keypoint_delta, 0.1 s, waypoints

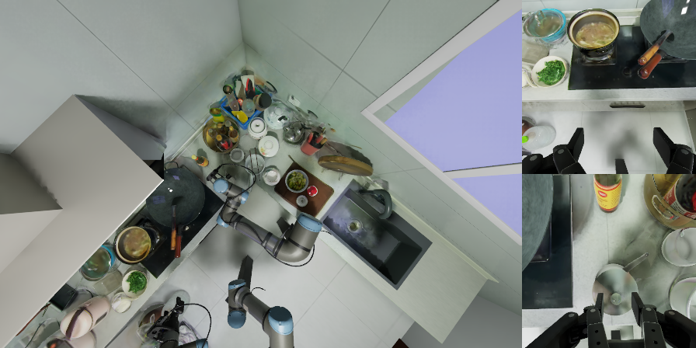R -255 1243 71, -16 98 14, 67 0 74, 40. L -470 1039 -590, -37 88 31, 67 2 74, 87. Camera 1453, 0 100 10, 100 0 0

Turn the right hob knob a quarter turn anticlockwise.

R498484500505500503499499497
